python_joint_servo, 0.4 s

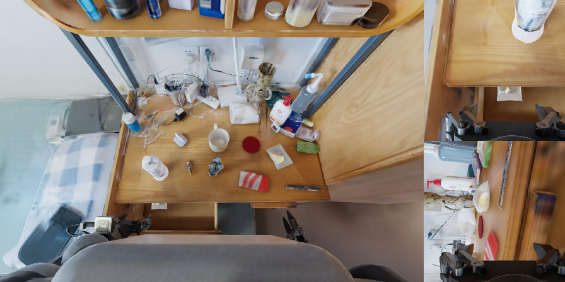R joints 53 -81 -134 91 86 -16 -51, 133 -295 28, 94 22 -27, -24 -14 -96, 89. L joints 131 -27 -28 -141 -68 20 -50, 130 259 73, 37 0 -93, 1 -100 0, 89. Camera 113 -7 834, 38 0 -93, 1 -100 0
right.servo_j([0.921, -1.417, -2.337, 1.592, 1.506, -0.287, -0.894])
right.gripper.move(0.089)
left.servo_j([2.279, -0.475, -0.482, -2.469, -1.195, 0.348, -0.875])
left.gripper.move(0.089)

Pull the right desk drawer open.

right.servo_j([0.940, -1.449, -2.380, 1.517, 1.556, -0.276, -0.940])
